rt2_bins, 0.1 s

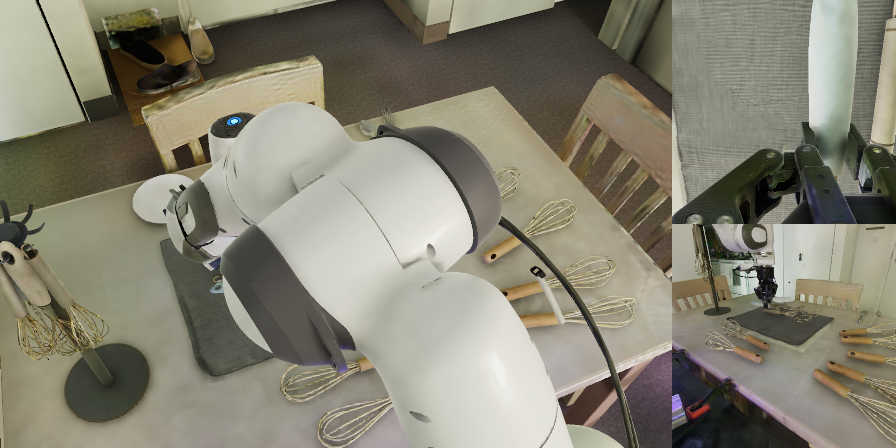R 592 89 73, -3 -3 -100, 100 -1 -3, 24. Camera -28 204 958, 59 -24 -77, -37 -93 0

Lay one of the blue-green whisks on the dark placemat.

0 128 128 123 126 128 128 254
